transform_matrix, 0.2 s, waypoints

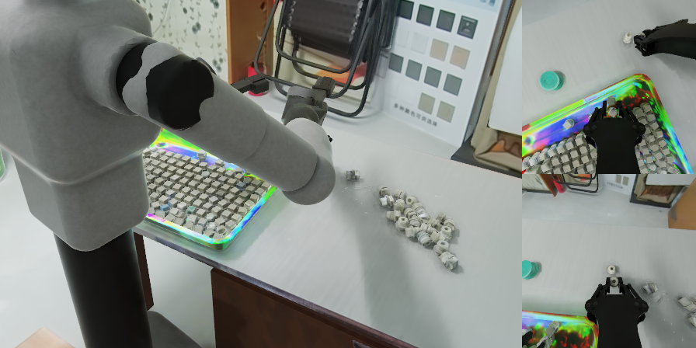R 616 -31 63, 64 21 -74, 31 -95 0, 19. L 470 78 73, 49 -11 -87, -23 -97 0, 25. Camera -366 -699 777, 62 55 -56, 66 -75 0
right matrix: 0.701 0.309 0.643 0.616 0.227 -0.951 0.209 -0.031 0.676 0.000 -0.737 0.063; gripper: 0.019
left matrix: 0.844 -0.228 0.486 0.470 -0.198 -0.974 -0.112 0.078 0.499 -0.002 -0.867 0.073; gripper: 0.025

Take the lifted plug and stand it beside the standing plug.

right matrix: 0.705 0.313 0.636 0.616 0.233 -0.950 0.210 -0.031 0.670 0.001 -0.742 0.048; gripper: 0.005
left matrix: 0.841 -0.230 0.490 0.470 -0.199 -0.973 -0.116 0.078 0.503 0.000 -0.864 0.058; gripper: 0.024
